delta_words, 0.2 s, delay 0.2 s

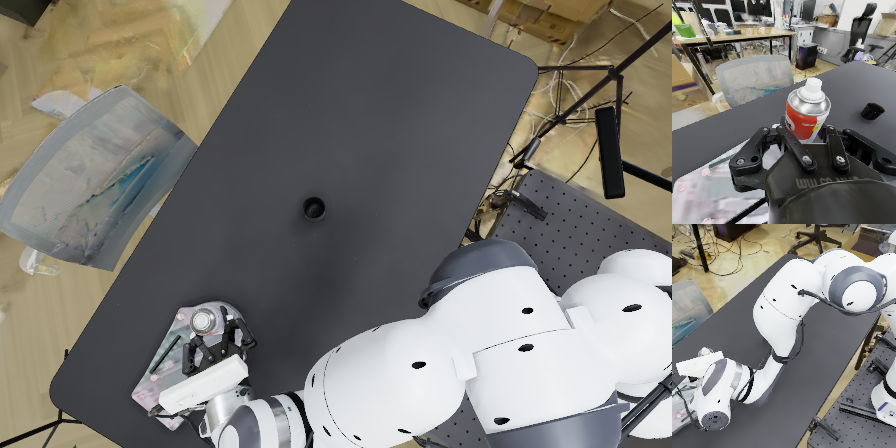R -249 832 -12, -40 44 80, 90 1 44, 54. Camera 973, 0 98 21, 100 0 0

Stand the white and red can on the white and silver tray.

R left 25 down 19 near 22 tipaway 1 ccw 4 close 40
